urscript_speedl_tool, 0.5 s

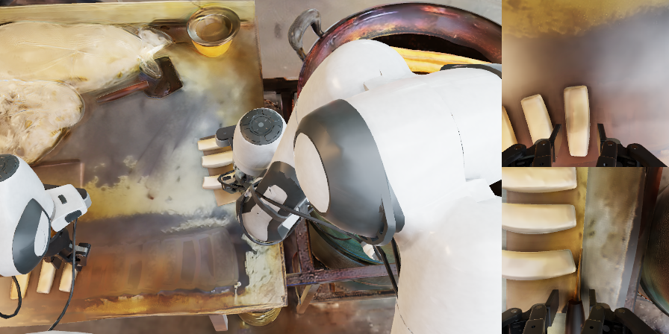R -1 952 450, -5 99 16, 97 0 26, 38. L -384 939 265, -1 99 -13, 99 0 -13, 44. Camera 970, 0 88 47, 100 0 0

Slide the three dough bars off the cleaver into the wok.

speedl(in_tool([-0.001, 0.001, -0.003, -0.01, 0.00, 0.02]), a=5) # right
rq_move(255) # right
speedl(in_tool([0.000, 0.000, 0.000, 0.00, 0.00, 0.00]), a=5) # left
rq_move(132) # left
